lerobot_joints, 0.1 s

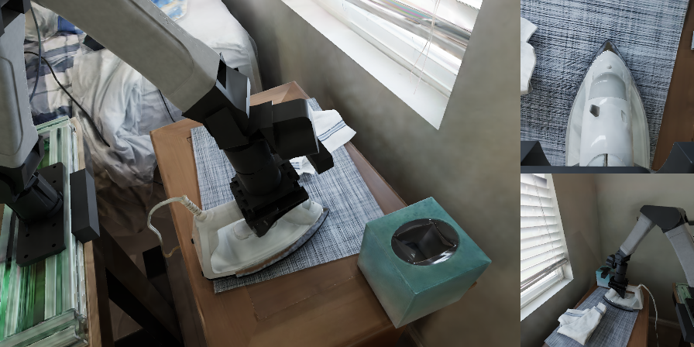R joints -23 120 65 -26 -4 -22, 313 -139 67, 18 1 -98, -2 -100 -1, 42. Camera 253 -466 551, 17 65 -74, 91 -38 -13
{"j1.pos": -23.4, "j2.pos": 119.6, "j3.pos": 65.5, "j4.pos": -26.4, "j5.pos": -4.5, "j6.pos": -22.1, "grip.pos": 57}

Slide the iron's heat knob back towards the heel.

{"j1.pos": -22.9, "j2.pos": 119.2, "j3.pos": 65.3, "j4.pos": -27.5, "j5.pos": -4.1, "j6.pos": -21.2, "grip.pos": 50}
